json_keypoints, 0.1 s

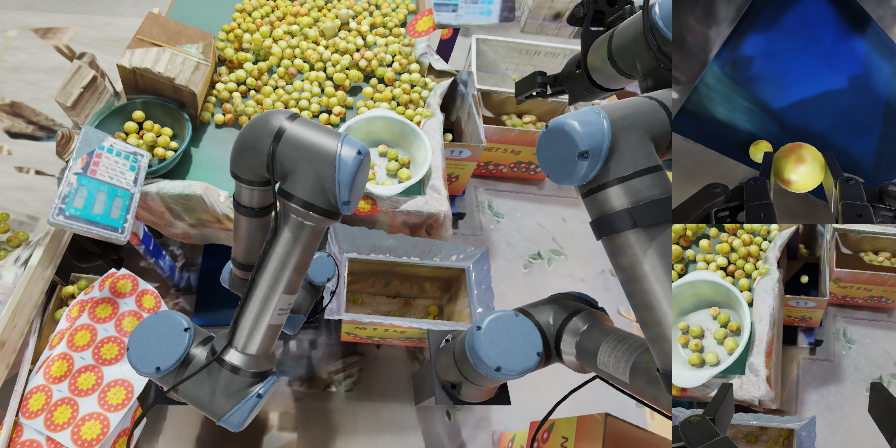R 374 -368 835, 52 1 -86, 0 -100 0, 88. L 289 120 219, 30 30 -91, -67 75 2, 35. Camera -172 15 1333, 50 -2 -87, 0 -100 2
{"right": {"points": [312.1, -368.4, 937.5, 373.6, -314.0, 834.8, 374.1, -421.6, 834.5]}, "left": {"points": [252.4, 84.9, 327.6, 270.7, 140.8, 219.5, 307.0, 100.0, 218.3]}}

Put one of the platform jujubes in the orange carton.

{"left": {"points": [252.2, 80.2, 331.4, 281.2, 122.1, 222.3, 294.7, 107.2, 222.0]}}
